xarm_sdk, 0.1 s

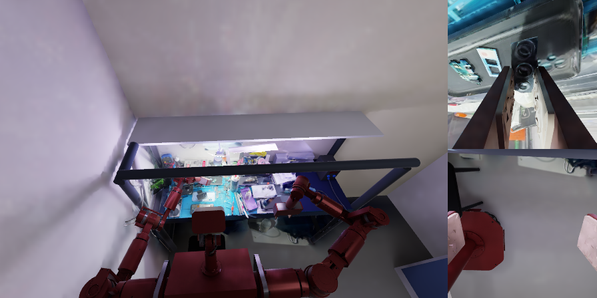R 334 -413 147, 1 -1 -100, 2 -100 1, 74. L 678 59 52, 51 -27 -82, 46 89 0, 11. Camera -62 -35 1186, 68 -4 -73, -6 -100 0
right.set_servo_cartesian([333.6, -412.8, 146.6, 179.5, -0.8, 1.0])
right.set_gripper_position(850)
left.set_servo_cartesian([678.3, 58.7, 51.7, -179.8, 35.0, 152.7])
left.set_gripper_position(131)

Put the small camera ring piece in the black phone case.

right.set_servo_cartesian([333.6, -412.8, 146.5, 179.6, -0.8, 0.9])
left.set_servo_cartesian([687.4, 55.2, 41.2, -180.0, 35.6, 152.1])
left.set_gripper_position(88)
